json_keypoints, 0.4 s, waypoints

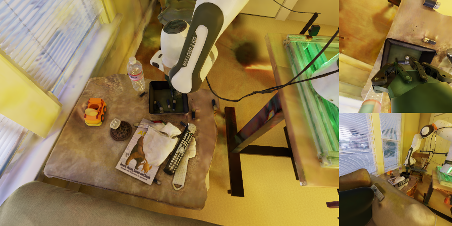R 518 -60 50, -1 -1 -100, -36 93 -1, 44. Camera 496 383 721, 4 -45 -89, -100 -9 0
{"arm": {"points": [518.2, -59.3, 170.4, 529.1, -90.0, 50.6, 505.9, -30.5, 50.3]}}

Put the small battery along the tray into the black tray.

{"arm": {"points": [525.7, -63.2, 154.8, 530.1, -74.1, 34.8, 521.3, -51.6, 34.9]}}
